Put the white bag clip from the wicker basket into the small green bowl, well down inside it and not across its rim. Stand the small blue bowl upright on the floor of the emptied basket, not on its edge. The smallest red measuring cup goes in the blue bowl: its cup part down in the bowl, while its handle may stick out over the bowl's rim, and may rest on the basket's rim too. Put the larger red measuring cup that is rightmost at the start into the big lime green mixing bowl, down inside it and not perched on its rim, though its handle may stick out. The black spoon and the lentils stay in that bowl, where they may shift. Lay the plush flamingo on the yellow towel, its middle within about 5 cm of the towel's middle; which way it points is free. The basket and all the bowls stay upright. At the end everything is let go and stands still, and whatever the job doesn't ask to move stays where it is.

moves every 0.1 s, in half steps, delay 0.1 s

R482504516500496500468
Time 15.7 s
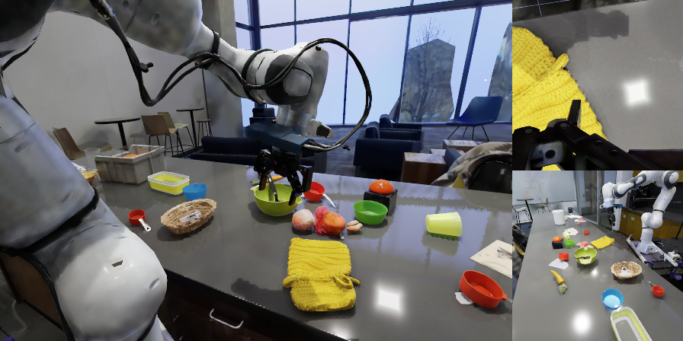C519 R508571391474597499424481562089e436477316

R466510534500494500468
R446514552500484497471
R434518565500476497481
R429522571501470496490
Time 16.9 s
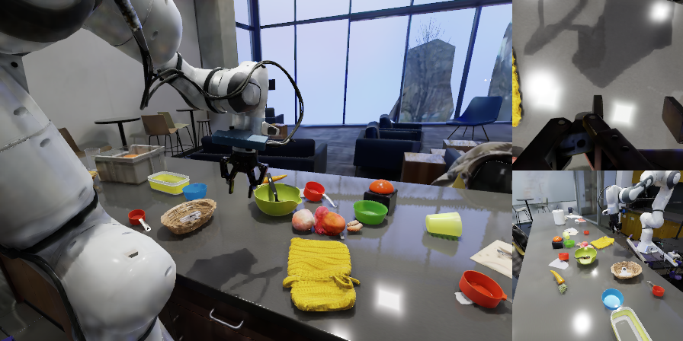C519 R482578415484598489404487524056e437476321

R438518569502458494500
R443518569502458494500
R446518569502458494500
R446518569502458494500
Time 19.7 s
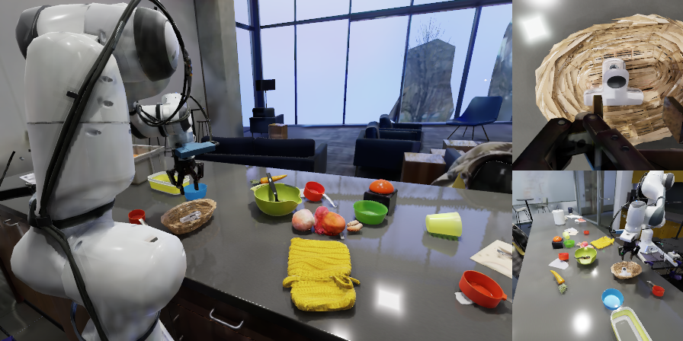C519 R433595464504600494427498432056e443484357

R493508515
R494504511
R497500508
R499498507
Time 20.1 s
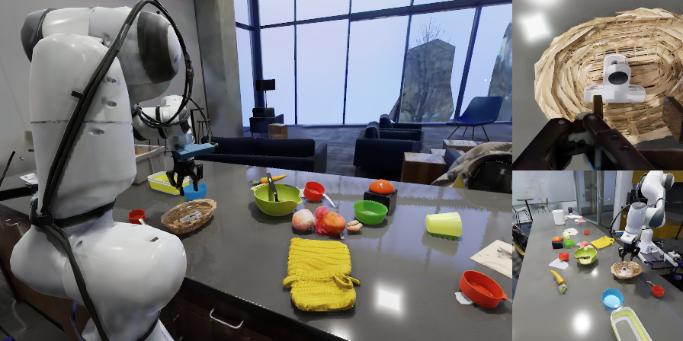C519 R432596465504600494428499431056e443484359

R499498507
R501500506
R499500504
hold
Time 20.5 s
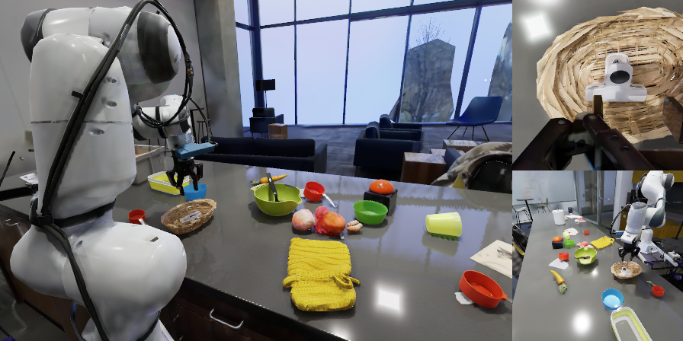C519 R432595466505600495429500430056e443484359

hold
hold
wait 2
R511500521500498500500
R522500543500494500500
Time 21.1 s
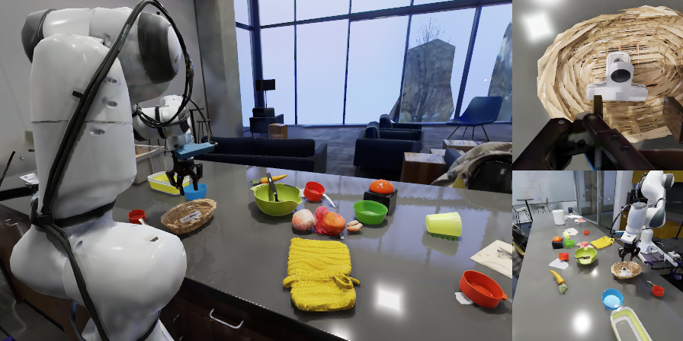C519 R432595467506600495429500430056e443485360

R532502563499482502500
R542504576499470502500
R549504580496460502500
R552504579494454501500
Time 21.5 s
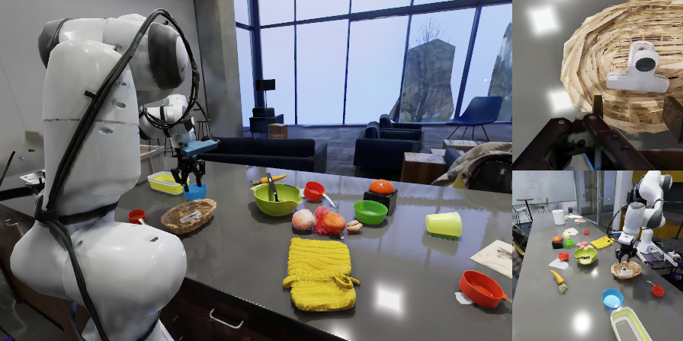C519 R436595477506600498437503423056e445488365

R552502579493452502500
R551502581493450502500
R537502557493464502500
R535502553494466501500
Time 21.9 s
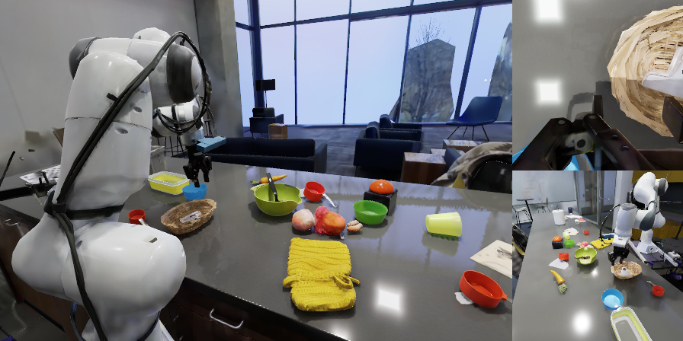C519 R442596488507600499455502411056e448494373

R531500548494468501500
R531498545494468501500
R524498531496478502500
R520500526495484503500
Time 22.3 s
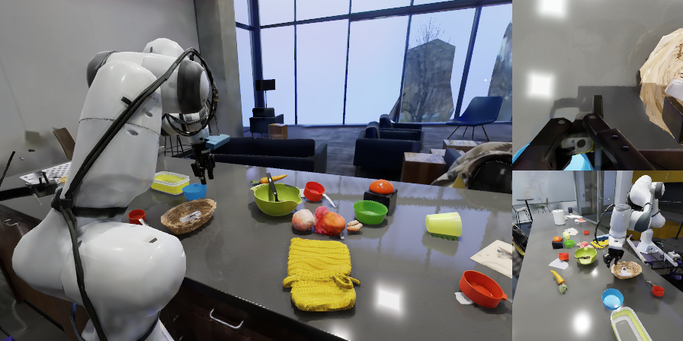C519 R445596495508600500467502406056e450499379

R520500520495488503500
R521498519494488501500
R519498518494490501500
R519500515494490501500
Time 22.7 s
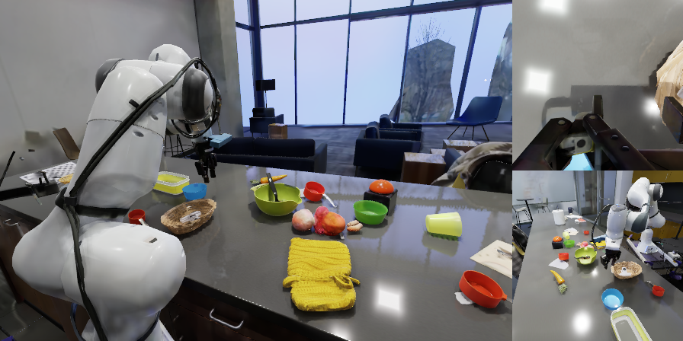C519 R447596499508600500470502405056e451502382

R516500512496490502500
R514500514496490502500
R513500510494492501500
R512498504494494501500
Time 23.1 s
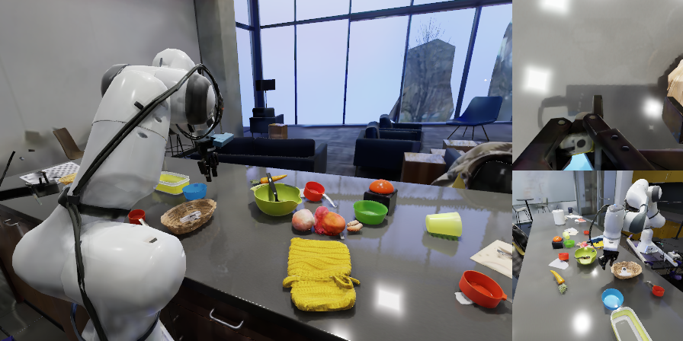C519 R449596501507600500472502404056e451504384

R508498499494494501500
R505498497494494501500
R505498494494494501500
R503498492494494501500
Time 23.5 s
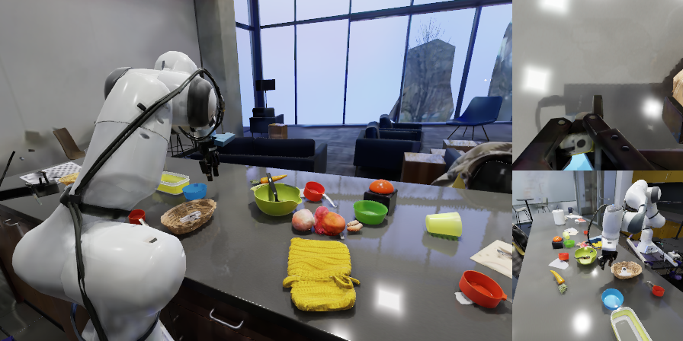C519 R450596502507600499472501404056e452505385

R502500494
hold
hold
hold
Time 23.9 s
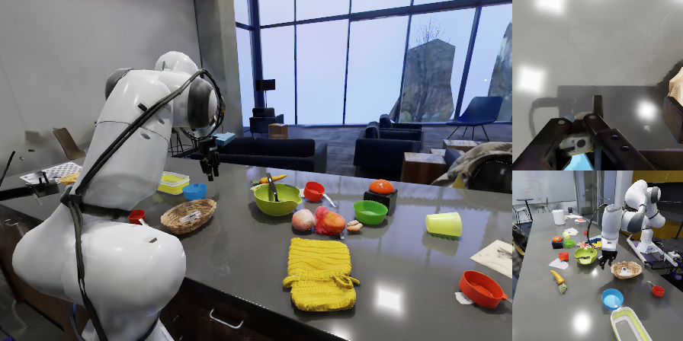C519 R450596501507600498475499403056e452506385

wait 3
R487500477502504501500
R476502456502508501500
R465504432502520501500
R458502414503534500500
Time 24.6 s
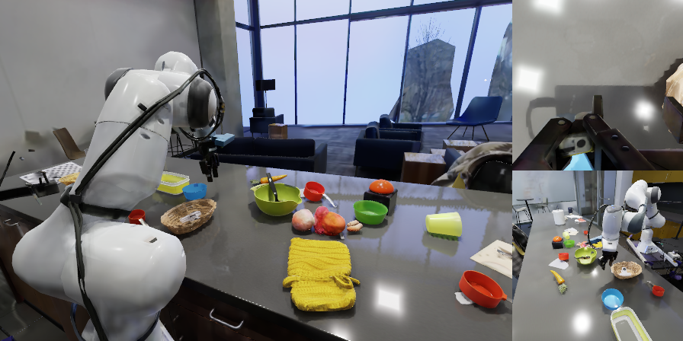C519 R448597499507600496473498404056e451504384

R457498400503544500500
R457496393504548498500
R460498389504550498500
R461498388504552498500
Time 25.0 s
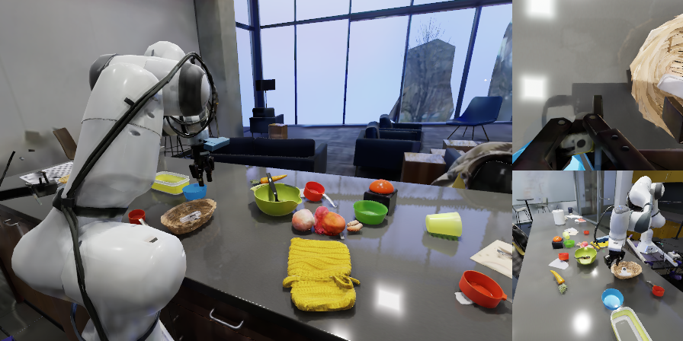C519 R441598489505600494455498411056e449497377

R465500393504550498500
R470500402504544498500
R476500415505538497500
R487498436507528498500
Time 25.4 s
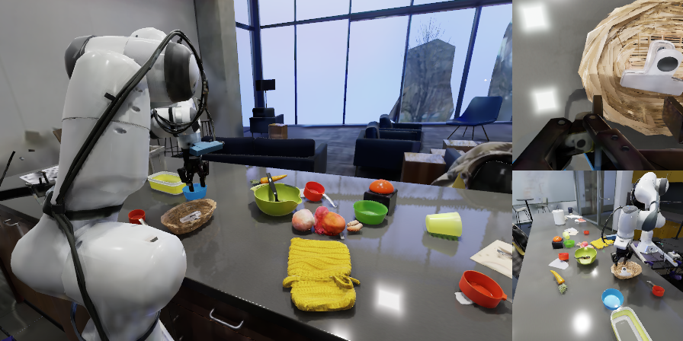C519 R436598477505600493438497422056e446491370

R489498446507522498500
R490498451506516499500
R489500456506514499500
R489500459506512499500
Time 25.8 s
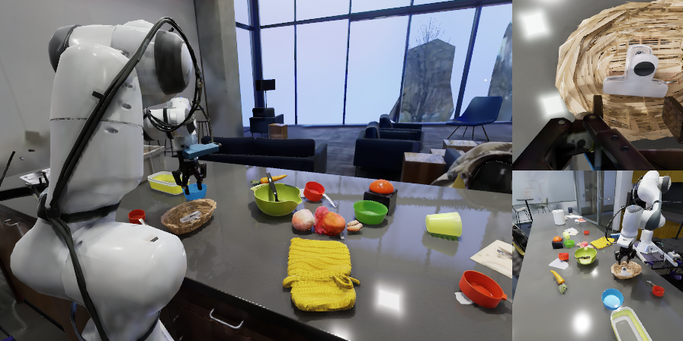C519 R434598472505600493433498426056e445488366

R490498461506510499500
R490498464506510499500
R490498464506510499500
R490498467506510499500
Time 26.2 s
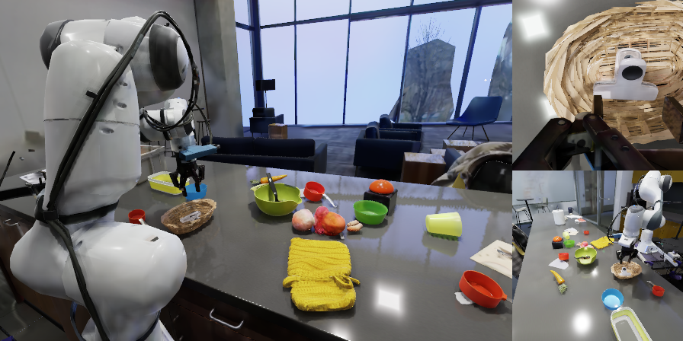C519 R433599469505600493431498428056e444487363

R492498471506508499500
R495496478506508499500
R496496482506506499500
R497496485506506499500
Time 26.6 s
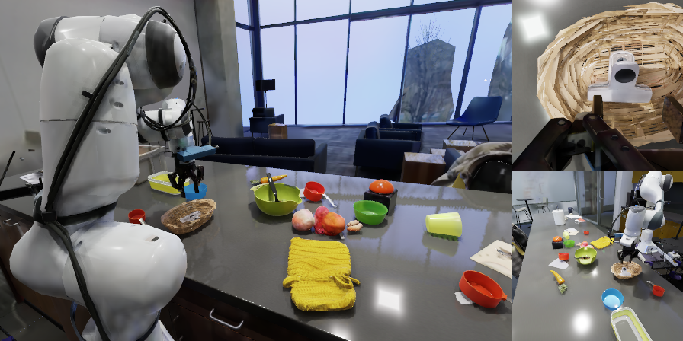C519 R432599468505600493430498428056e444486362

R497498485506506499500
R498498483503506500500
R498498486
R499498492
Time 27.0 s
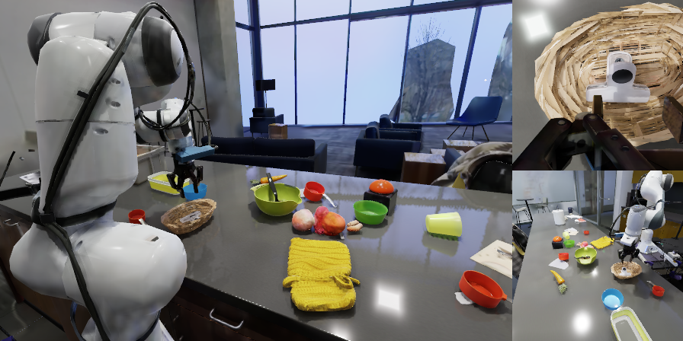C519 R432598466505600494428499430056e443485360

hold
hold
R500502503
R499502504
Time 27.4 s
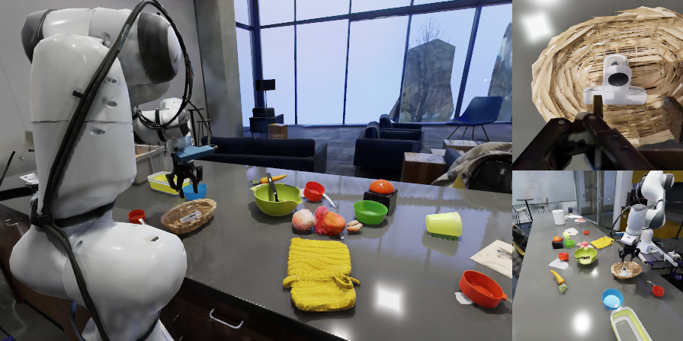C519 R432598465505600494428500431056e443484359

R499502504
R499502504
R499502504
R499502504
R499502504
R499502504
R499502504
R499502504
R499502504
R499500504
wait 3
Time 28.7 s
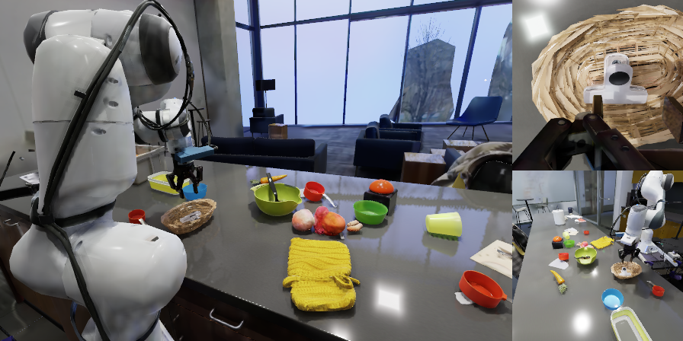C519 R432598466505600495428500431056e443485360

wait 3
R504520498
R507540498
R510562497
R514578498501502498500
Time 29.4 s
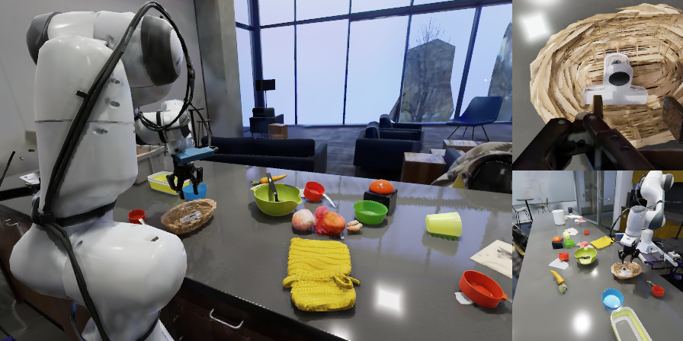C519 R431601466504600494428498431056e443486361

R515562497
R518558496
R518550496504502495500
R517548495504502495500
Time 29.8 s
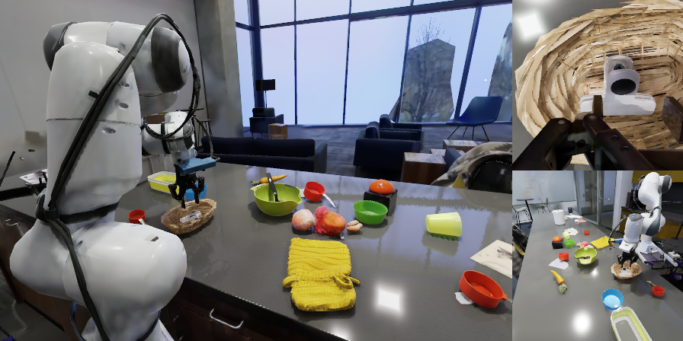C519 R431611466502600493428497431056e445488366

R518536494504502495500
R518532494502500494500
R517528495503500492500
R517526495503500492500
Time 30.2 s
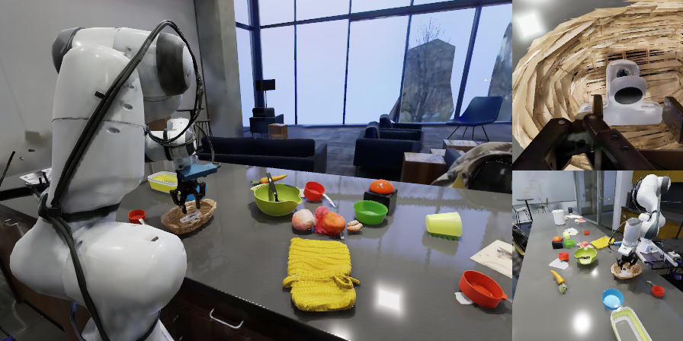C519 R432615466502600493427497431056e445490368

R515526494505500494500
R515526494504500495500
R513524493504500495500
R515524494502500494500
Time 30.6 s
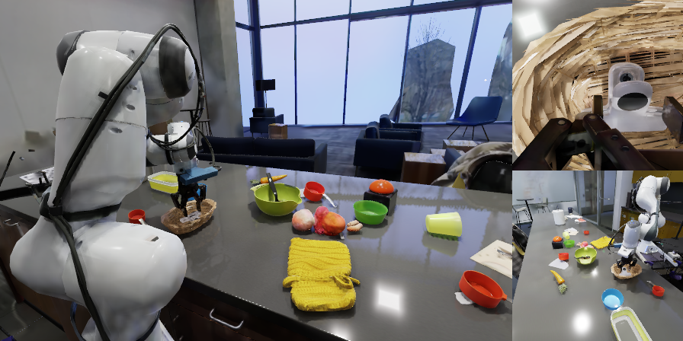C519 R432619466502600493427497431056e446490369

R515518494502500494500
R515512494502500494500
R514508496505500494500
R514504496505500494500
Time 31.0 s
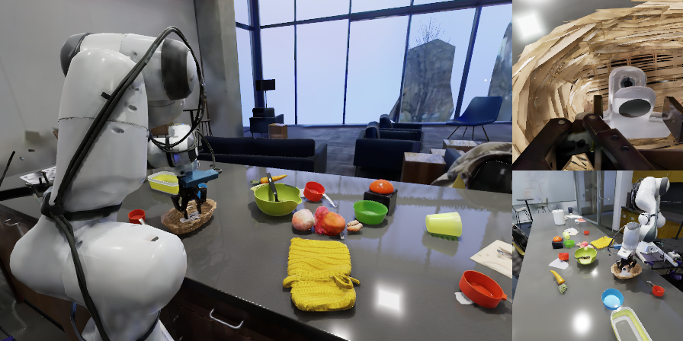C519 R432620466502600493427497431056e446491370

R514504496503500492500
R513504493502500494500
R511502493
R507500495
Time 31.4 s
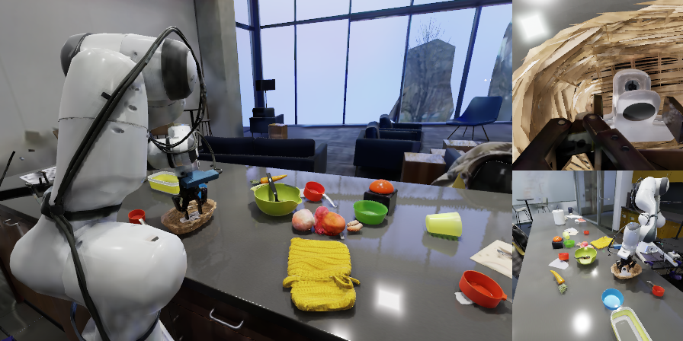C519 R433621465504600494427498431056e446491370

R502498497
R500494497
R498494496
R500494497
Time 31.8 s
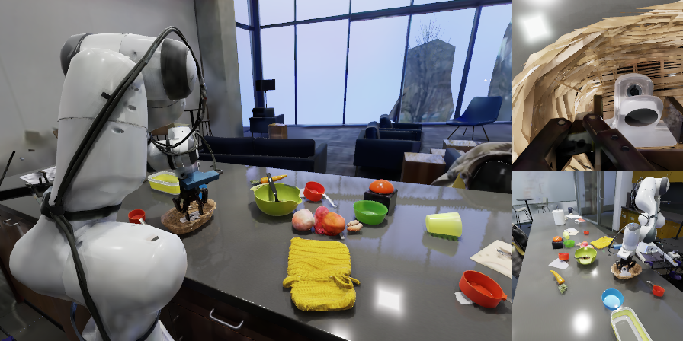C519 R434622465505600494427499431056e446491370

R501496498
R501498498
hold
hold
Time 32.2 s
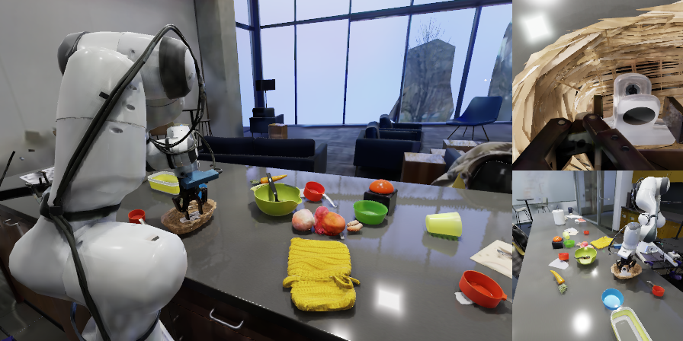C519 R434621465505600494427500431056e446491369

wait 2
R500500500500500500460
R500500500500500500460
R500500500500500500460
R500500500500500500460
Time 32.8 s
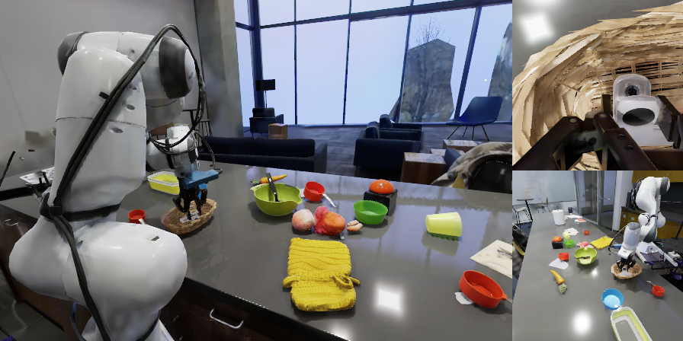C519 R434621465505600494427500431033e446490369

R500500500500500500467
R500500500500500500468
R500500500500500500468
hold
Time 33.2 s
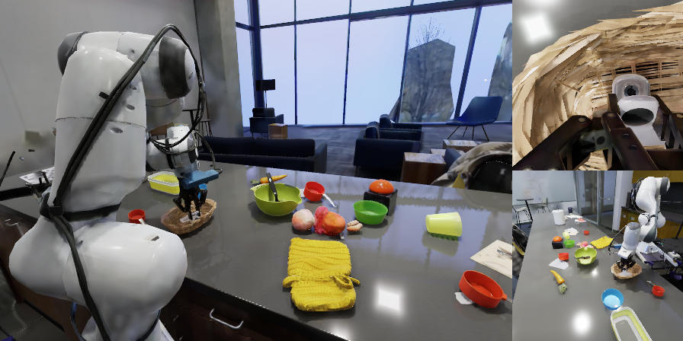C519 R434621465505600495427500431032e445490368

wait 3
R500476500
R500450500
R500424500
R500404497
R509398495498504503490
R519400495498508506490
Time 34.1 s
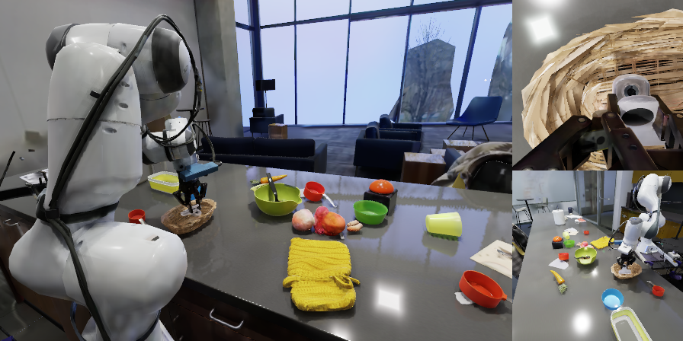C519 R435610465507600496426502433032e444487364

R541418494499514507490
R562436493499520507490
R579458493501524508490
R586472491500526510490
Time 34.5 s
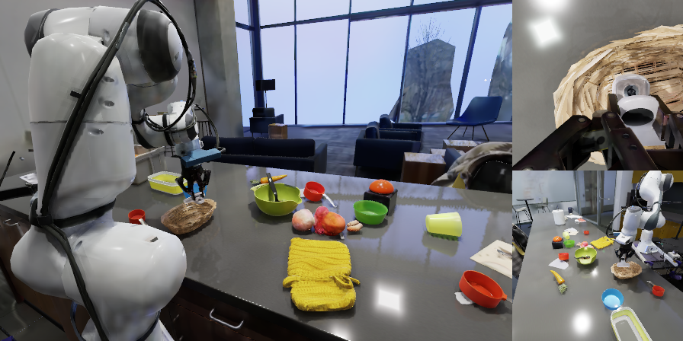C519 R443599465506600497420503440032e444484358

R589486491500528510490
R587492487501528508490
R585496488501528508490
R583498489502530507490
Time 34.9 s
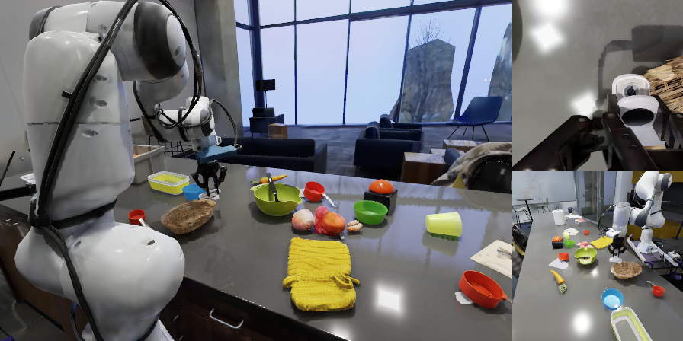C519 R458597464504600497412502452032e447483356

R581498490504530508490
R582500493505530507490
R583500494507532508490
R585500496508532506490
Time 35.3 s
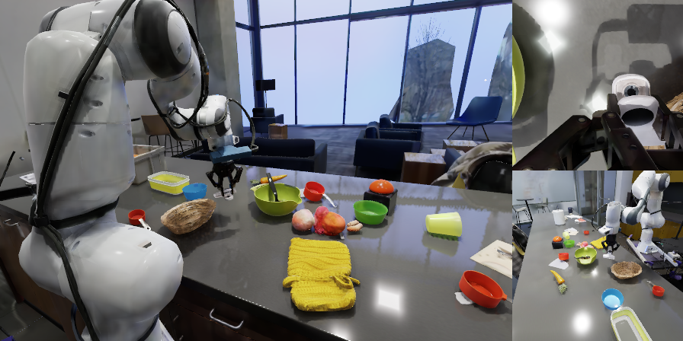C519 R472597462502600498406502466032e450483355

R585500498508532506490
R585500498508532506490
R584502500508532506490
R584502503508530506490
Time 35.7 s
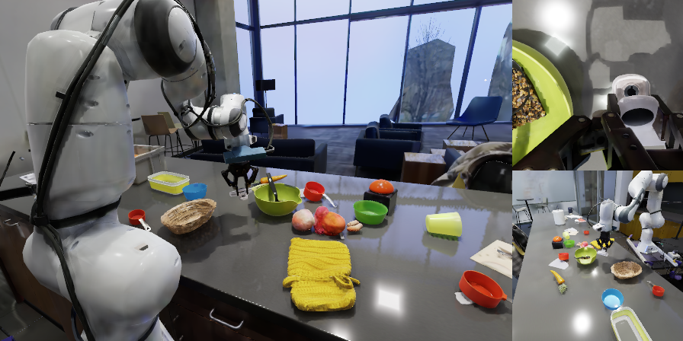C519 R486597460502600501402502481032e452483354

R587504505506530505490
R588504508506530505490
R591506513506532505490
R592508516508532506490
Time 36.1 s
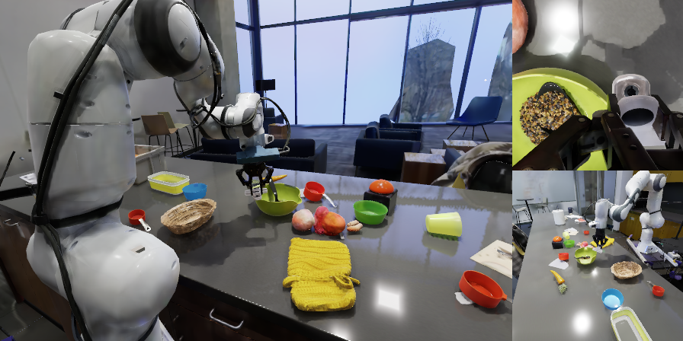C519 R499596458502600503400503496032e455484354

R593510517508532506490
R595510519508532506490
R596510520506530505490
R596510520506530505490
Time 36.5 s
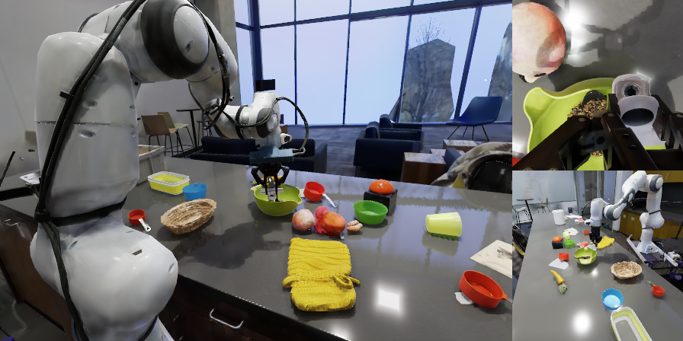C519 R513596457503600506401502512032e459485355

R596512520508530503490
R596512520508532503490
R598512518508532503490
R599512520508532503490
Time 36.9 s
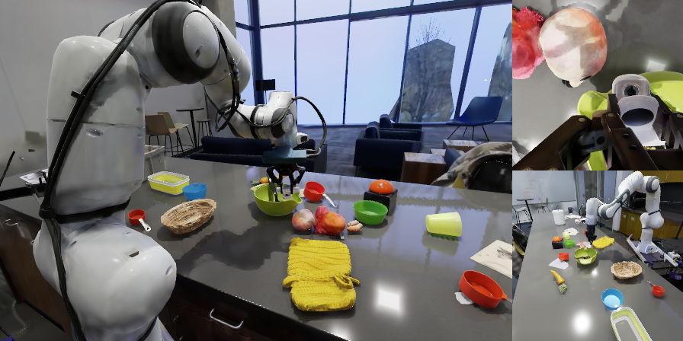C519 R527596456505600508404502527032e463487357

R600512518508530503490
R602514519508530503490
R602514519508530503490
R602514519508532503490
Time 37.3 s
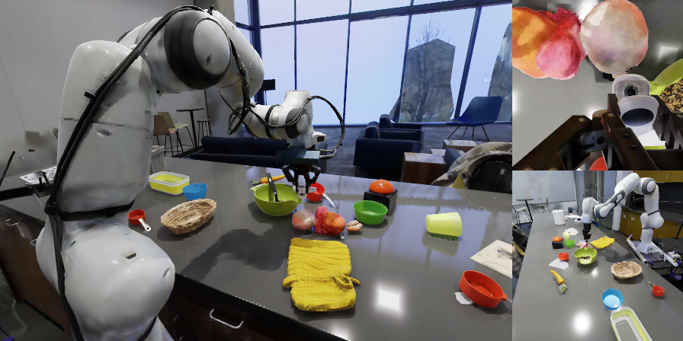C519 R541595455507599509409502541032e467490360

R603516518506532502490
R603516518506530502490
R603516518506530502490
R602516516506530502490
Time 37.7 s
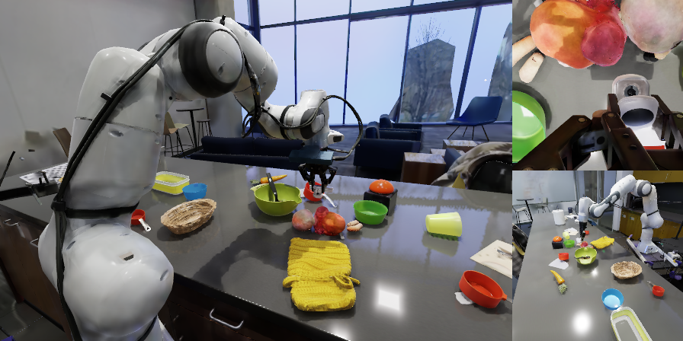C519 R556595454510599511417502555032e472494362

R603516515506530502490
R601518514505530504490
R601518514505530504490
R603520512505530504490
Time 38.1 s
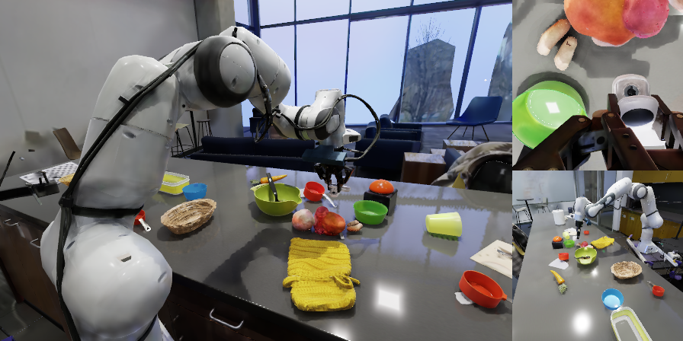C519 R570595454514598512426502568032e478499366

R603524512505530504490
R601526511505530504490
R573526514503522505490
R566532514502520504490
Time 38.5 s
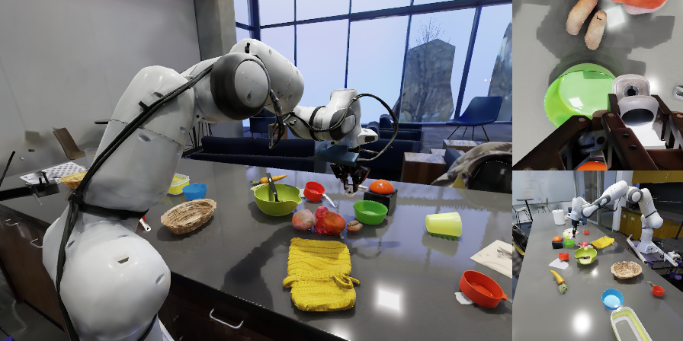C519 R584595453517598512437502578032e483505369

R557534515502516504490
R556536513502516504490
R544534512502512507490
R535538510502508507490
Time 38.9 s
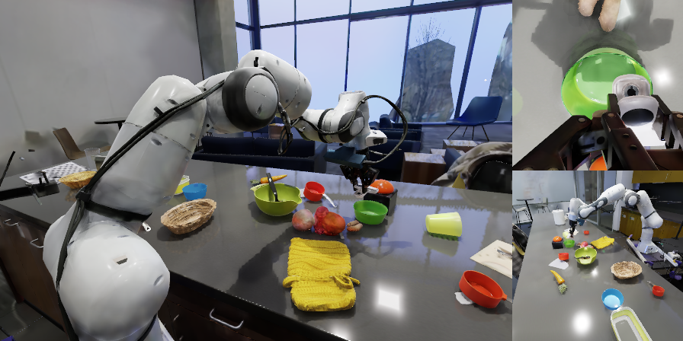C519 R591597453519598511443502582032e487510371

R528540509502506507490
R522542507501504506490
R519542508501502506490
R517540508501502506490
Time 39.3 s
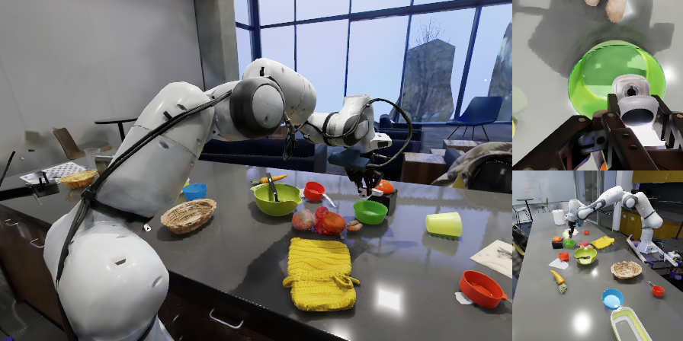C519 R594600453520597510445502584032e489514372

R517538508502502507490
R517538508502502507490
R515536507502502507490
R511532506502502507490
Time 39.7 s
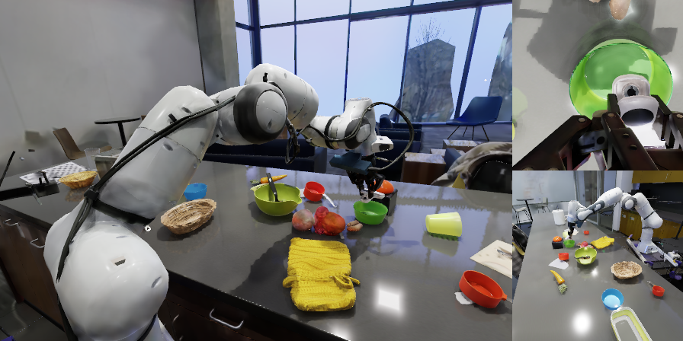C519 R596602454520597510446502584032e490516373

R508526506502502507490
R505522507502500507490
R503520505502500507490
R502522507502500507490
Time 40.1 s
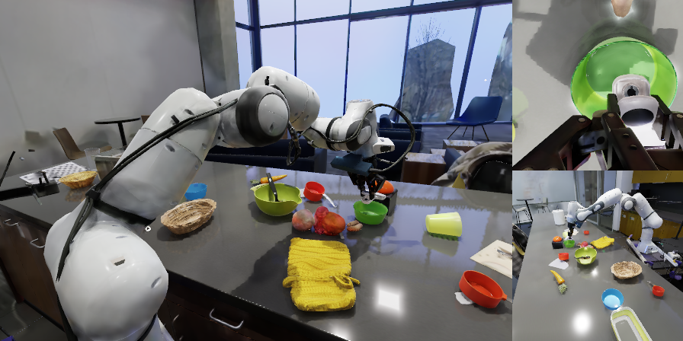C519 R597603454519598511447501585032e491517373

R502520504
R502516504
R499508504
R499500504
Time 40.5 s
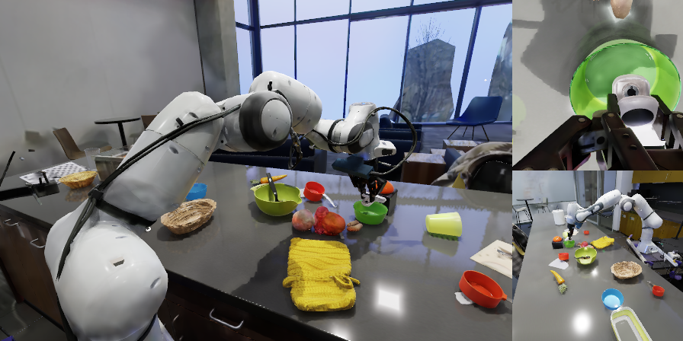C519 R598606454517598511448500585032e492519374

R498496503
R497496500
R496498499
R497500498
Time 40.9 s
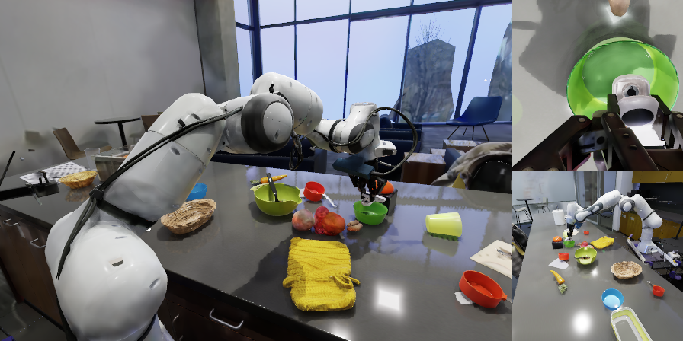C519 R598606455517598511447499584032e493520374

R497500498
R497500498
R497500498
R497500498
R497500498
R497500498
R497500498
R497500498
R497500498
R497498498
R497498498
R498498499
R498496499
hold
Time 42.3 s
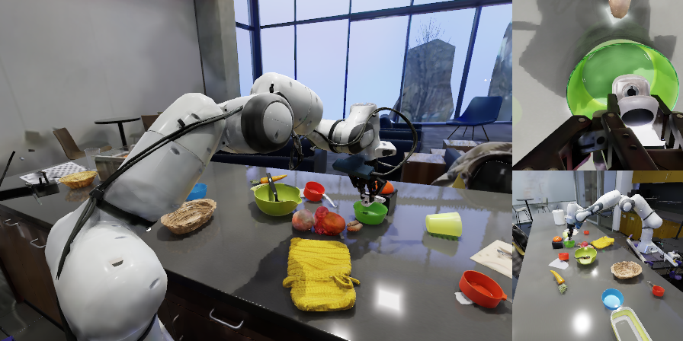C519 R597606454517598511446499584032e493520374

hold
hold
hold
hold
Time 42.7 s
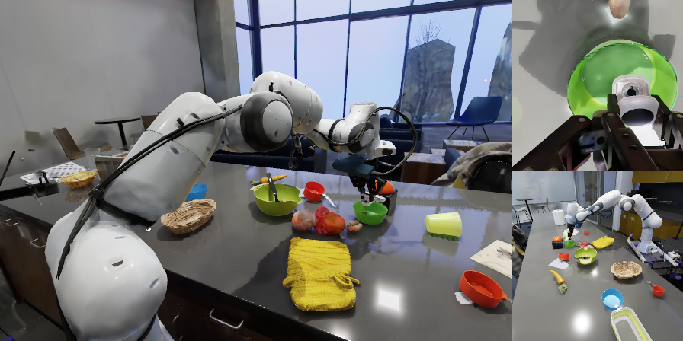C519 R597606454517598511446499584032e493520373

hold
R500518497
R501536493
R501550493
R502554497
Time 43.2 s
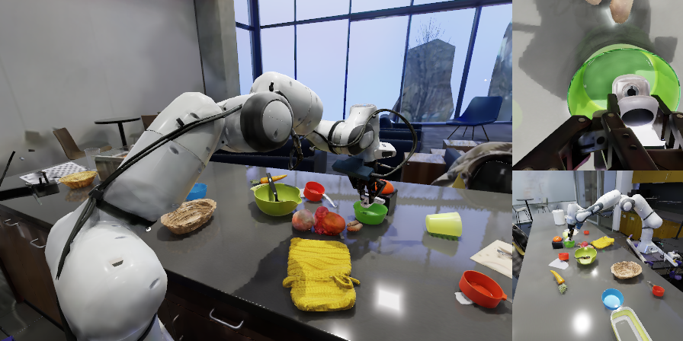C519 R596609453516598511447500585032e493520373

R504550501
R506536505
R509532507
R511528509
